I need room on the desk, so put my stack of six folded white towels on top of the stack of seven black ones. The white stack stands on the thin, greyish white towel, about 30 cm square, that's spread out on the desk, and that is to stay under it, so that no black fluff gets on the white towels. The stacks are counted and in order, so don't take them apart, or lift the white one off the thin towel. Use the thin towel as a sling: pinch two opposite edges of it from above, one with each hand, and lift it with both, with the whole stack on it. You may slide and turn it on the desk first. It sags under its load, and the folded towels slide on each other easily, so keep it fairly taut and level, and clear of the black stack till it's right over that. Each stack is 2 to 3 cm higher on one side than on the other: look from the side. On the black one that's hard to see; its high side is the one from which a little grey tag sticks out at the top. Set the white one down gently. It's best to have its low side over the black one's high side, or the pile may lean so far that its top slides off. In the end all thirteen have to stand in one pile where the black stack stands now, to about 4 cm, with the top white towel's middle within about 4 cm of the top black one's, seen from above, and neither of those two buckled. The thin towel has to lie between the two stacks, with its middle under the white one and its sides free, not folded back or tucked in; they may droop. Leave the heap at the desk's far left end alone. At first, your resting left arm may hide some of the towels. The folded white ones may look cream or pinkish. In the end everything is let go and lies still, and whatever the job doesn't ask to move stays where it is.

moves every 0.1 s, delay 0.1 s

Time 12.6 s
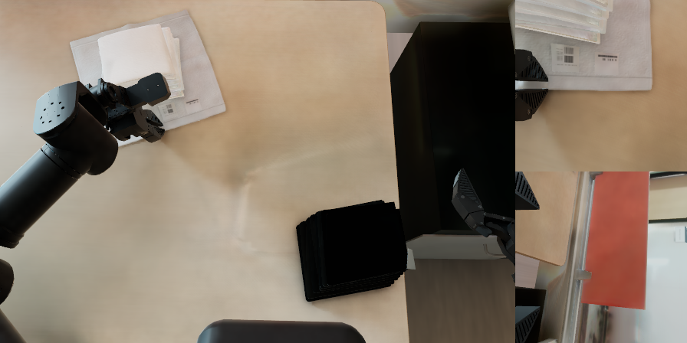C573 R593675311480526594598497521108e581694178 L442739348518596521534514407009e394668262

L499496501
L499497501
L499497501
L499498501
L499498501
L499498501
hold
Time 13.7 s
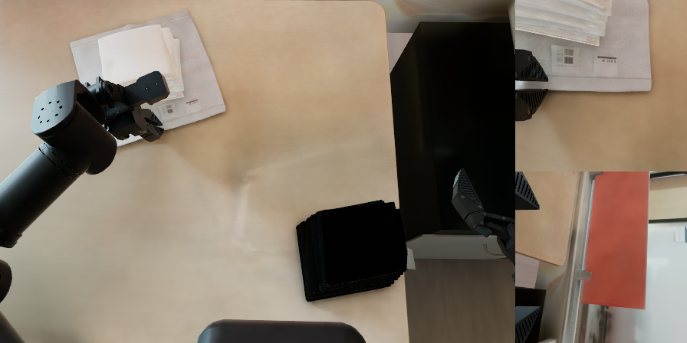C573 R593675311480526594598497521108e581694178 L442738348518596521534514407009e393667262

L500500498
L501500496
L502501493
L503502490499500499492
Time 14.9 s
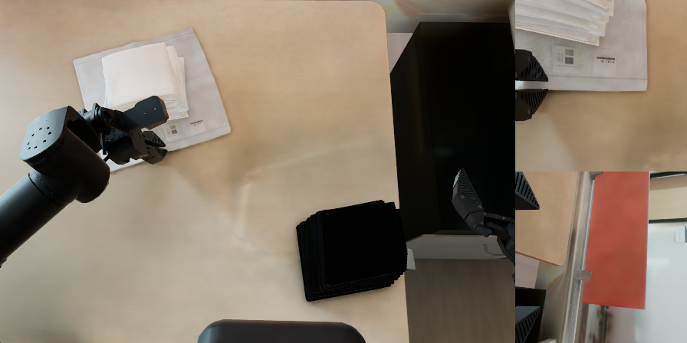C573 R593675311480526594598497521108e581694178 L445737334524595520533512406009e387668253

L505501473499502497492
L505502473499502498492
L505502473499503498492
L504502473499503497492
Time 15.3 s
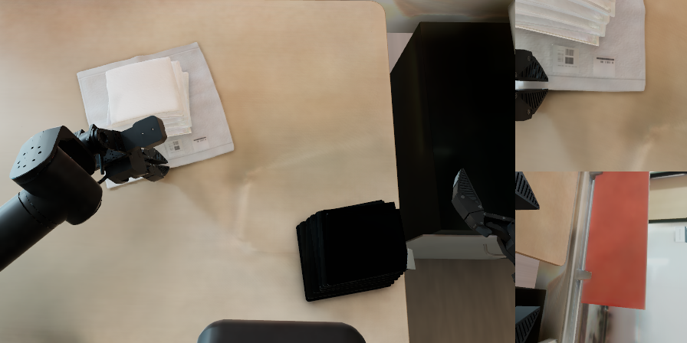C573 R593675311480526594598497521108e581694178 L447737324527594519531510405009e382667246

L503502474499503497492
L503502474499503497492
L503501473499503497492
L503501473499503497492
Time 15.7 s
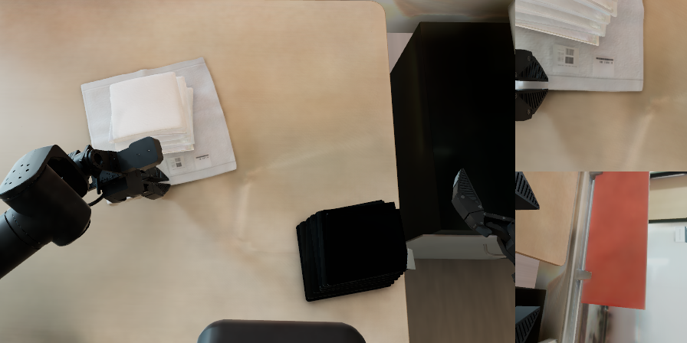C573 R593675311480526594598497521108e581694178 L448737314532593517528508404009e378664239

L503501473499503497492
L502501473499503498492
L501501473499503498492
L501501473499503497492
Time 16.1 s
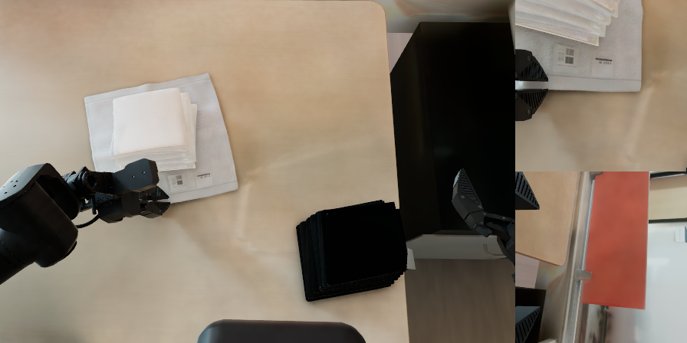C573 R593675311480526594598497521108e581694178 L448737304535592516525507403009e374658233

L500502473498504497492
L500502473498504498492
L500502473499503498492
L499502472498503497492
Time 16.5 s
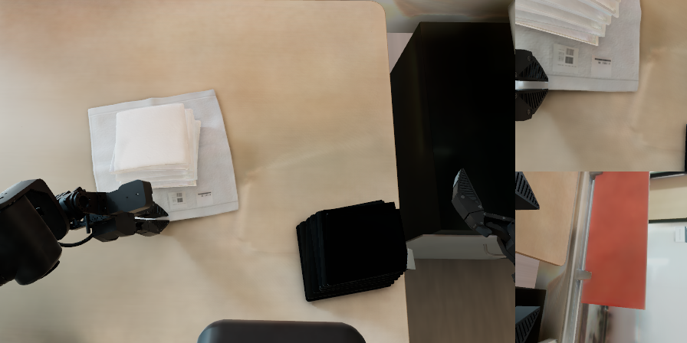C573 R593675311480526594598497521108e581694178 L449736294539591514521506402009e370647229

L498502471498504497492
L498503471498504498492
L498503470497503498492
L497503470497503497492
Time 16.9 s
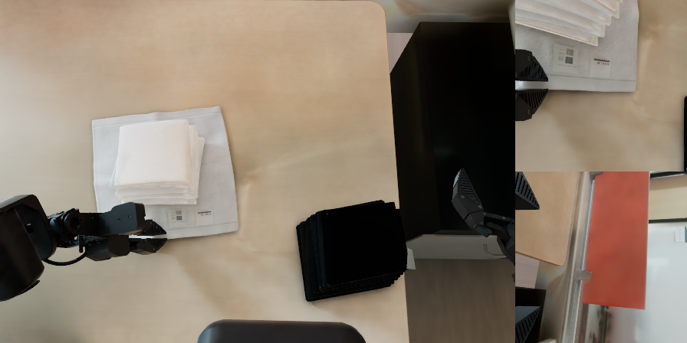C573 R593675311480526594598497521108e581694178 L448736284543590511516505401009e369633227

L496503470497503498492
L496503472497503498492
L498503480498502498492
L498503483498501499492
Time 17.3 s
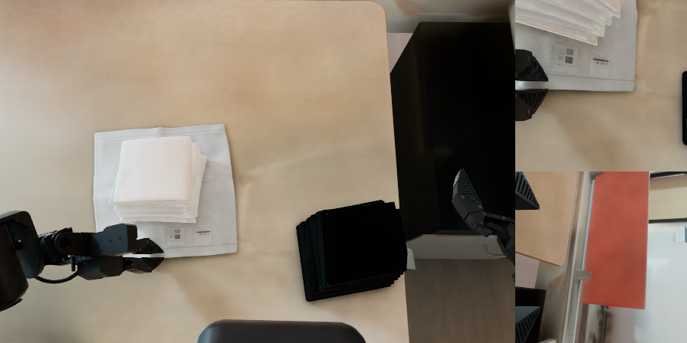C573 R593675311480526594598497521108e581694178 L447736275546588508511503401009e369623227

L497503483498501499492
L498503484
L499503489
L499503490498501499492
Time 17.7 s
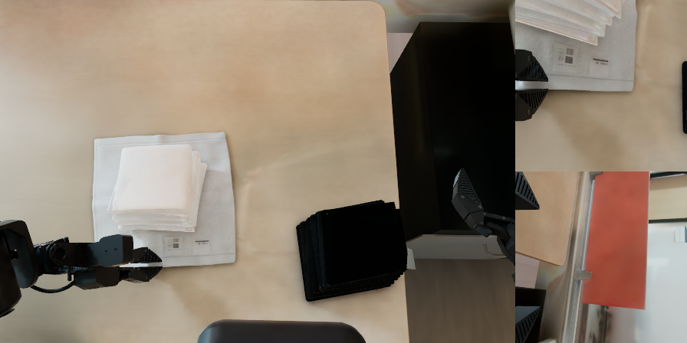C573 R593675311480526594598497521108e581694178 L447736271548588507510502401009e370620227

L499504489
L498504488498501499492
L498504490
L497505490
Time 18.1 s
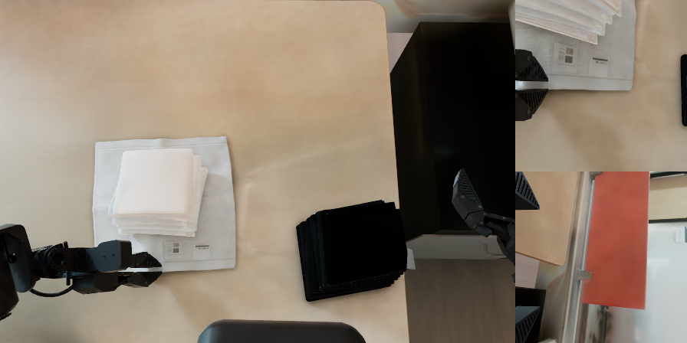C573 R593675311480526594598497521108e581694178 L447736268549587506508502400009e370619227

L497505490498501500492
L497505491
L497504494
L498504495
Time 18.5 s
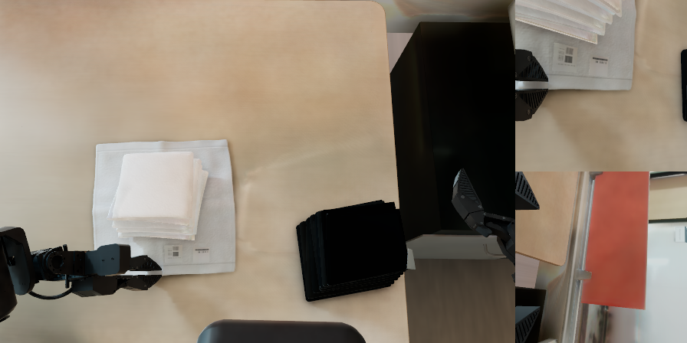C573 R593675311480526594598497521108e581694178 L446737267549587505507502400009e370618227

L498504495
L498503495
L498503495
L498503496
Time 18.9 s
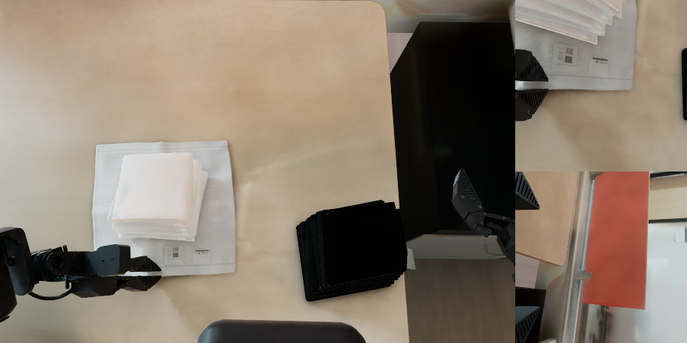C573 R593675311480526594598497521108e581694178 L446737267549587505507501400009e370618227

L498503497
L498502497
L498502497
L499502497
L499502497
L499502497
L499502498
L499502498
L499502498
L499502498
L499502498
L499502498
L499502498
L499501499
L499501499
L499501499
L499501499
L499501499
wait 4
L499501499500499500527
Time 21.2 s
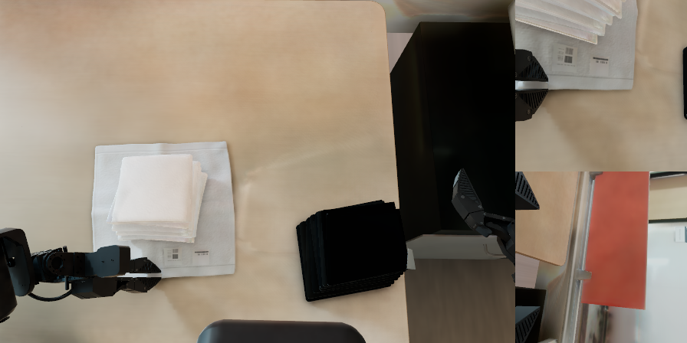C573 R593675311480526594598497521108e581694178 L446737266549587504507501400009e370619227

L499501499500499500527
L500499501500500500522
L501498503501500500509
L502499503
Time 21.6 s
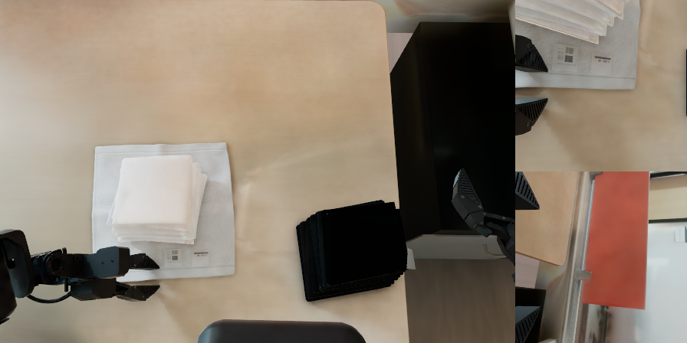C573 R593675311480526594598497521108e581694178 L446738265549587503508500400034e370619227

L502499501
L502499500
hold
R487505505496498504488 L499492499498496500500
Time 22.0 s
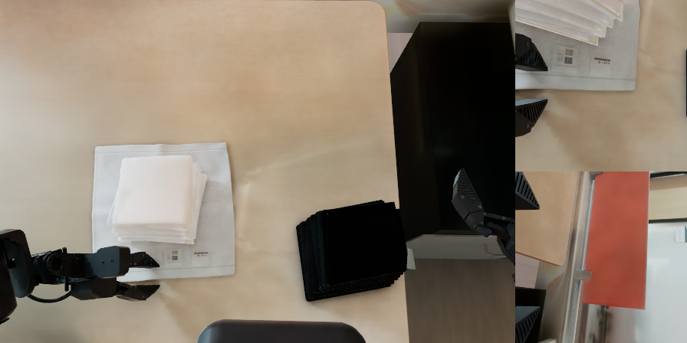C573 R593675311480526594598497521108e581694179 L446738265549587504508500400035e370618227

R473511510491496507488 L497484498495491500500
R476504511494496505490e522504525 L496487499497493501500
R477502511494496504483e522503528 L494489499497492501500
R474512510490496506487 L492487498495489501500
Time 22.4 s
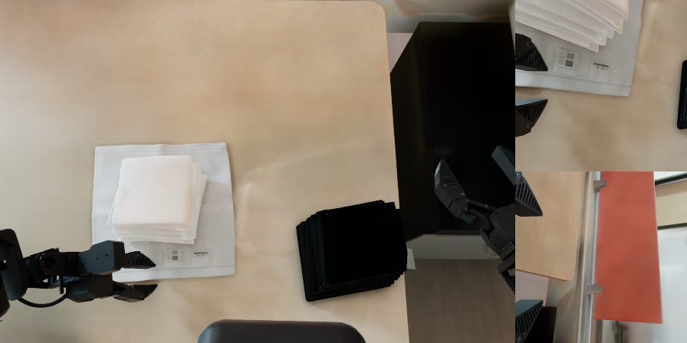C573 R584679314474535590596508525096e586697189 L445733265548587505519495402035e372612226

R478504510494497505491 L493490500497492501500
R477503511494496505484 L492490501497492501500
R471509511491495506487e520497540 L489488501496489501500
R478503510494496504490e525491522 L490491501498492501500
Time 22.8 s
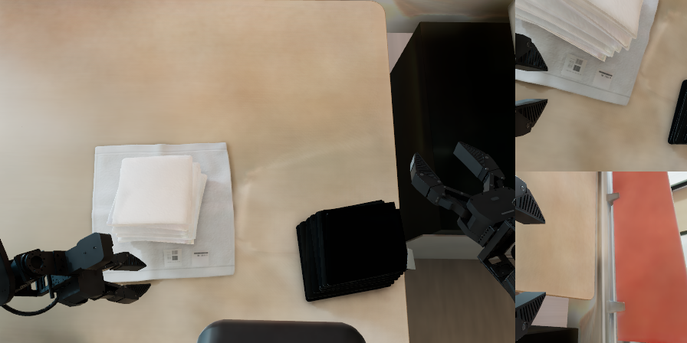C573 R573684317466544583594518529080e589700206 L441728265547588506533489406035e374605223

R479510507491496504484e525490520 L490492501497491501500
R471514508489495505487 L487490502496488500500
R476510507491496504490 L488492502498491501500
R475512505491495503484e536476502 L487494502497491501500
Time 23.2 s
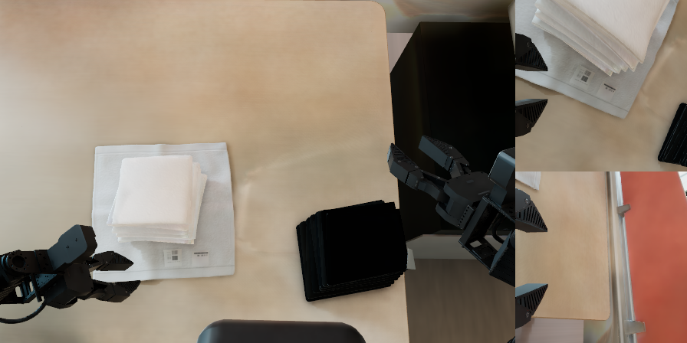C573 R563687320459552575591528531063e599695214 L437725265545589509546485412035e377598220

R470515505489495503486e540470506 L486492503497489500500
R475518501489495501490 L486494504498491500500
R474517501490495501484 L486495505497490500500
R470515502489495501487 L484494506497488500500
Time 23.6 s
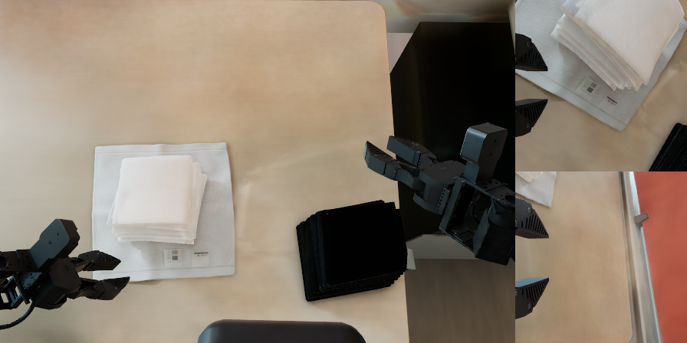C573 R552692321453560564588535532048e611686219 L432722266544589511558481421035e379594218

R472513501490495501491e514483524 L484495505498490501500
R473513501491496500500e511484526 L485495505498490501500
R470515499489496499500 L484495507497489500500
R471513498490495499500 L484496506497490501500
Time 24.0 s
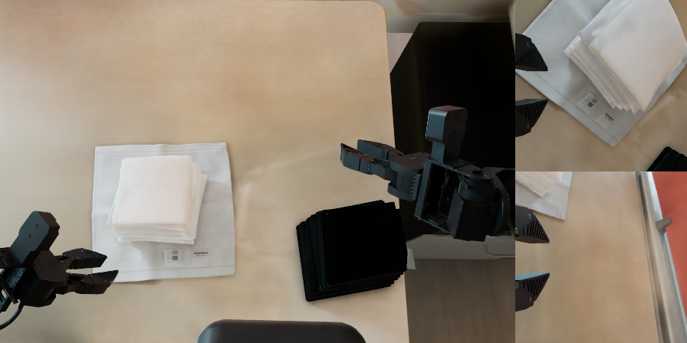C573 R540698320449569552586541531038e615681229 L427719269542589515570478432035e382591215

R472512498491496498500 L484497507498490501500
R469513497490497497500 L483496508498489501500
R469512496490497497500 L483497508498490501500
R469510495491497497500 L484497509498490501500
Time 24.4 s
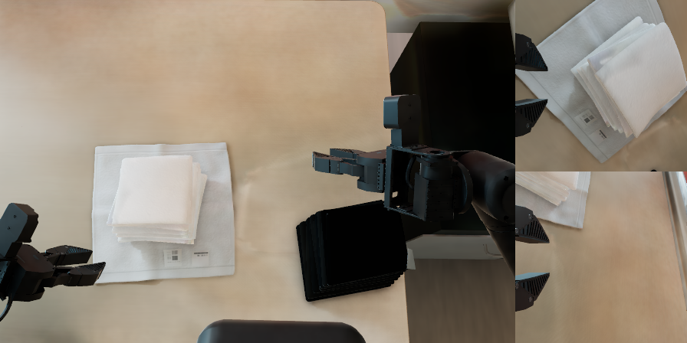C573 R529704318450578538586542529038e612679241 L421718271540590518579476444035e383589214

R468511493490497496500 L484497510497488501500
R470510492491498496500 L485497510498490501500
R470509491491499495500 L486498511499490501500
R467509488490499493500e483491530 L485498512498488501500
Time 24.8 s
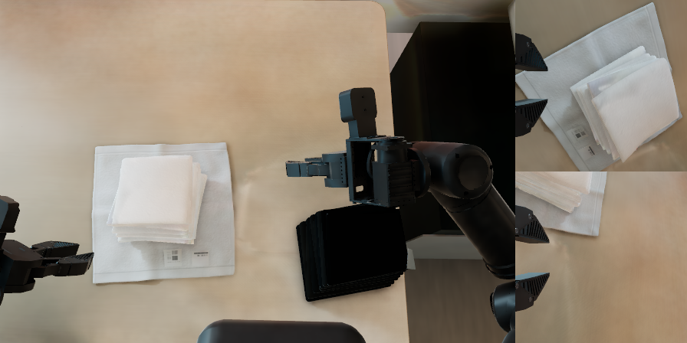C573 R517709315455585526588540525038e604679252 L415717275537591521587474458035e384588214

R471507489492499494500e488487527 L487497511498490501500
R475507489493500493500 L488497513498489501500
R471508486490502492500 L488498515497487501500
R474505488492501494500e481491523 L490499511498491501500
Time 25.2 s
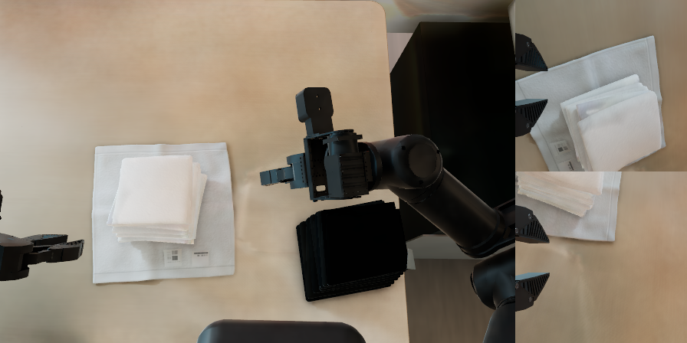C573 R506712310464592515593533519038e596676262 L410715280532591524593473476035e384587214

R477503489494501494500e488482524 L492499511499492501500
R482504490494502492500 L493499512498490500500
R480504488494501493500 L495499512498491500500
R488502494497501496500e493480517 L496500508499494501500
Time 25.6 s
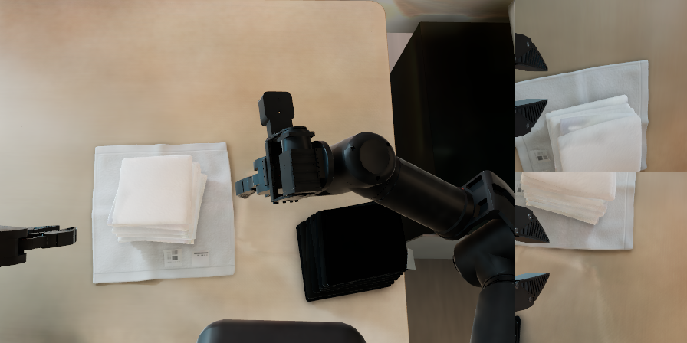C573 R497714304473596505596526513038e588672271 L407714285528592527596473490035e384587216

R492501496497501496500e494483514 L498500507499495501500
R493501496497502495500 L499500507498495500500
R491501495497502496500 L499500507499496500500
R492501495497501498500 L498500506499496500500
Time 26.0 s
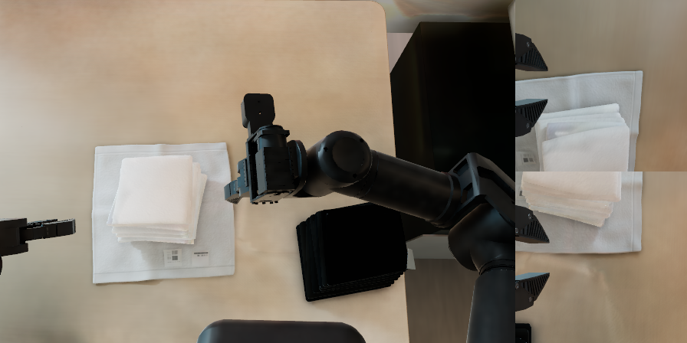C573 R493715301479598501597520509038e584666277 L406714288526593527596474498035e384587218

R494500497498501498500e496484510 L499500505499497500500
R495500496498501497500e496481511 L498500504499497501500
R496500498499501497500 L499501504499497501500
R494501497499501498500 L499501504499497500500
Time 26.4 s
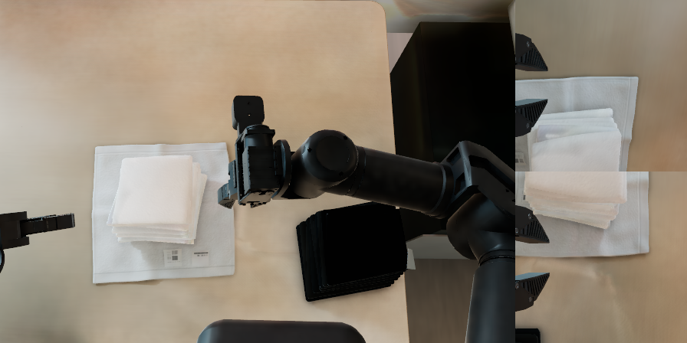C573 R490715299483598498598518507038e582661280 L406714291524593528597474504035e384588219

R496501498e497484508 L499500502
Re500484507
R503499503
hold
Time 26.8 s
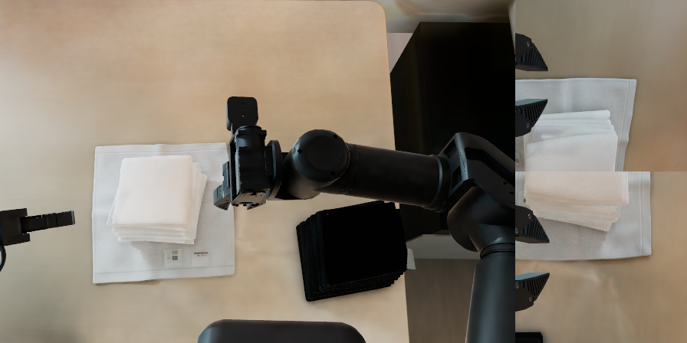C573 R489715299484599497598516506038e580658282 L405714292524593528596474506035e383588220

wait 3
R496512506499500499500 L504513508500500503500
R492524512 L508525516500500506500
R491527512 L512526517500500505500
R493529509499500499500e487492507 L509528515500500504500
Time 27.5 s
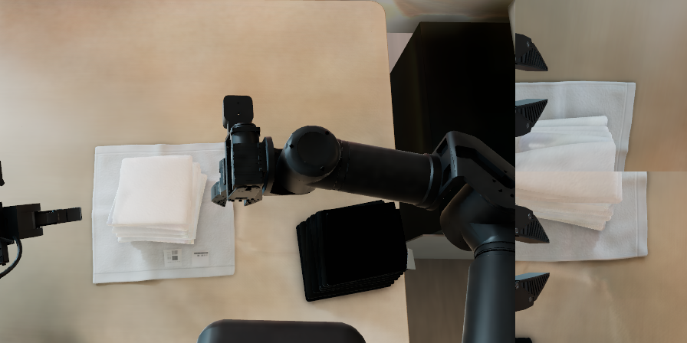C573 R487721302485599497599516506038e577658283 L407720295518595527598480506035e380594224

R493531507498500498500e487491507 L507531513500500504500
R497529509 L506531510500500504500
R496525505 L505525508
R497523502 L504522505
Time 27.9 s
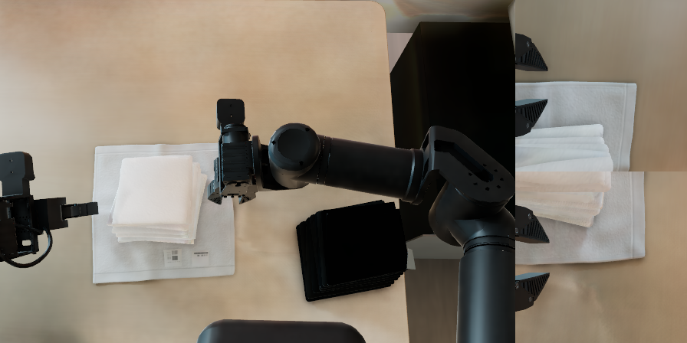C573 R484733305486599496599514506038e572657284 L409733300512596527599486506035e375606231

R498517501 L502516504
R498512500 L502510502
R498507500e497495503 L501506502
R499506499e498493503 L501505502
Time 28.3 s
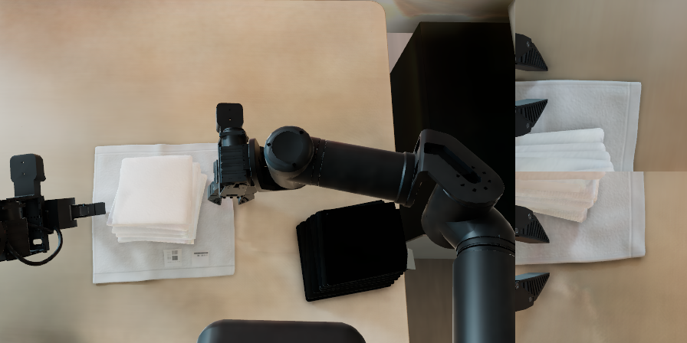C573 R483739306486599495599514505038e570659284 L410738301512596527599486506035e373613232

R500502501501499500463 L500502501500500500464
R500501500500500500463 L500500500500500500464
R499500500500500500473 L500500500500500500475
R503501501500500499491 L496501500500500501491
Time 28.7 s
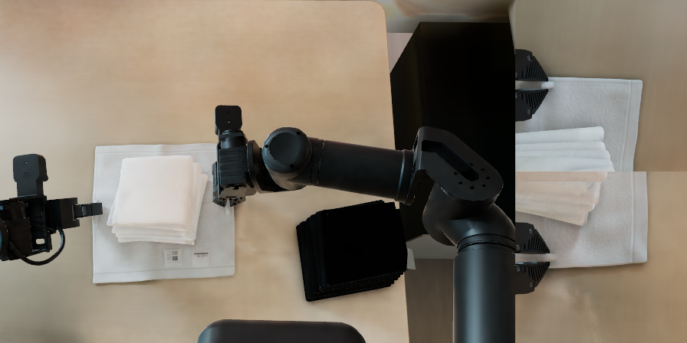C573 R482739305485599495599515506009e570657285 L411739302513595527599485506009e372614233

R503501501500500499492 L496501501500500501491
R503501502500500499492 L496501501500500501491
R503501502500500499492 L497500500
R503497501 L497496500
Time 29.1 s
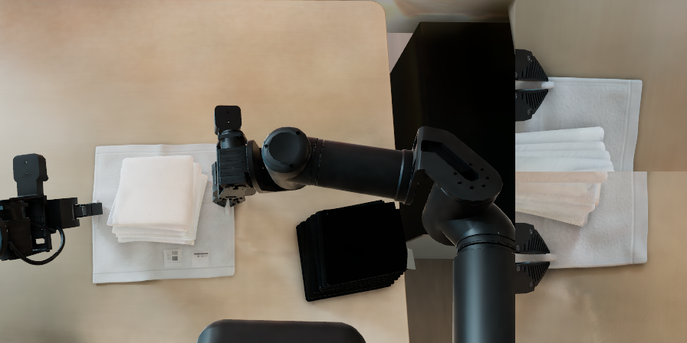C573 R482740305485599495599515506009e570657285 L411739302513596527599485506009e373614232

R502493501500501501492 L497493500
R502487502500501503492 L498488500500500499491
R501484502500500505492 L499484500
R500483502501500506492 L500483500500500498491
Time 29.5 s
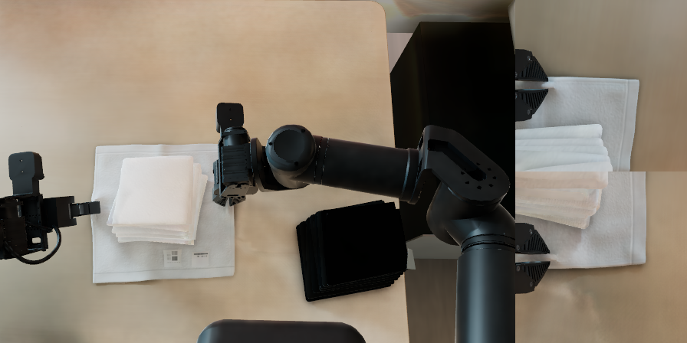C573 R482736305482598495598518506009e572656285 L411735302514595527598484506009e373611232

R500483501501500506492 L501483500501500497491
R500489501500500504492 L500489500
R500496502 L499496501
hold
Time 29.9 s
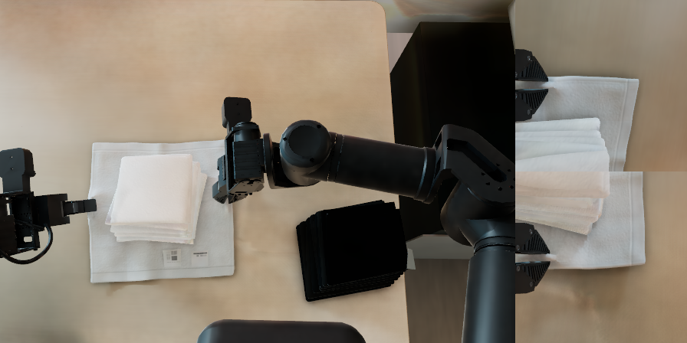C573 R482731305476597495597524506009e576655284 L411730302517595527598481506009e375606230

hold
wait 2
R500495501500501501492 L500495500
R499491500500501502492 L500492500500500499491
R499486500500500504492 L501487500500500498491
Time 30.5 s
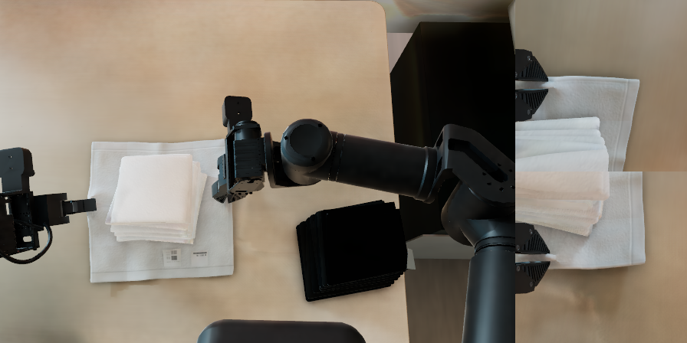C573 R482730306475597495597525506009e577655284 L411729302517595527598481506009e375605230

R499482501500500506492 L501483500500500497491
R502475501502500507492 L503477501502501496491
R504470499503500508492 L504475500503501495491
R507468498503500508492e524503489 L507474499503500494491
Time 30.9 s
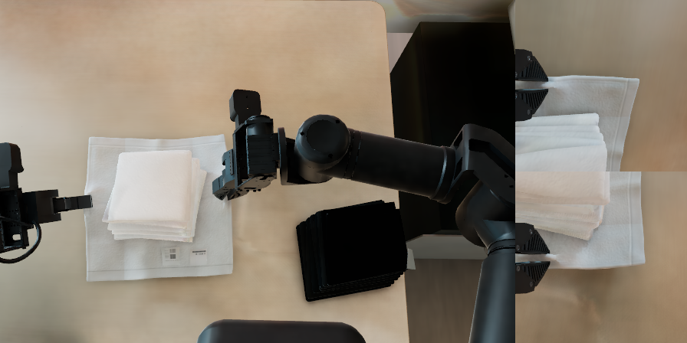C573 R482722306467594496594533506009e583654283 L412721302522593529597475505009e377600227

R509469497503501508492e525505487 L509473498503501494491
R511470495502501508492 L513473498503502494491
R514469495502501508492 L515474499503501494491
R515469495503501509492 L516474499502502494491
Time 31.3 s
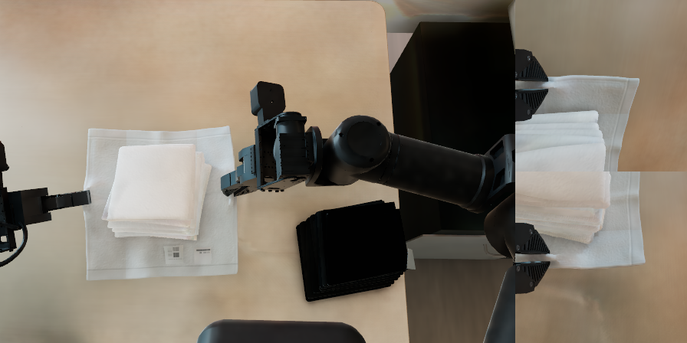C573 R487709305457590499590543506009e594653278 L417711302530590533594467503009e380594221

R515469495503501509492 L516473499502502494491
R516470495501501509492e525503480 L517472499502502495491
R515470495501501509492e523504479 L517471499501503496491
R513476495500501508492 L515474500500503496491
